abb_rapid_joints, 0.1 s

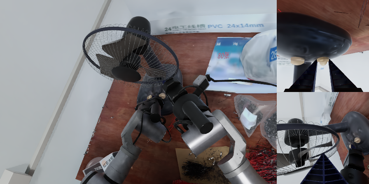R joints -46 -16 31 -95 -31 42 5, 525 126 278, 67 65 -34, -25 -24 -94, 0. L joints -30 8 -11 -79 -27 67 -149, 538 264 66, 59 38 -71, -54 84 0, 30. Camera 174 -180 984, 35 46 -82, 31 -88 -36
T_ROB_R: MoveAbsJ [-45.9,-16.0,31.3,-95.4,-30.9,42.3,4.6], vmax, fine, tool0;
T_ROB_R: g_MoveTo 0.0;
T_ROB_L: MoveAbsJ [-29.7,7.9,-10.9,-79.3,-27.1,67.2,-148.6], vmax, fine, tool0;
T_ROB_L: g_MoveTo 29.5;

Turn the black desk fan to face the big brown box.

T_ROB_R: MoveAbsJ [-46.5,-16.4,31.7,-94.8,-31.3,42.1,4.8], vmax, fine, tool0;
T_ROB_L: MoveAbsJ [-29.3,7.7,-11.1,-80.1,-27.4,67.9,-148.5], vmax, fine, tool0;
T_ROB_L: g_MoveTo 0.0;
